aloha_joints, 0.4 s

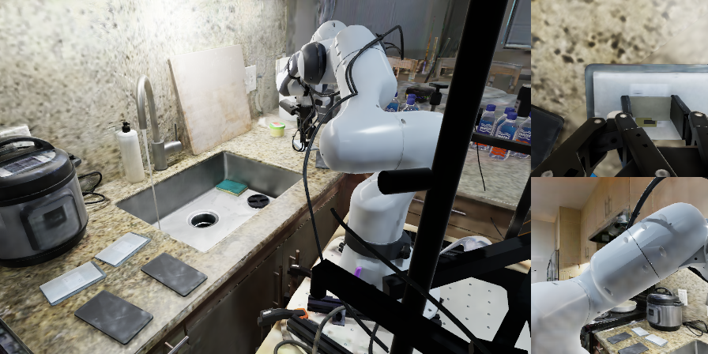R joints -54 59 -5 -63 6 121 74, 421 -641 16, 0 1 -100, 73 -68 0, 41. Camera -89 639 577, 42 -78 -47, -88 -48 0
[-0.935, 1.023, -0.088, -1.106, 0.101, 2.115, 1.298, 0.46]

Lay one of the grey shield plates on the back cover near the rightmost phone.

[-0.935, 1.023, -0.088, -1.106, 0.101, 2.115, 1.298, 0.63]
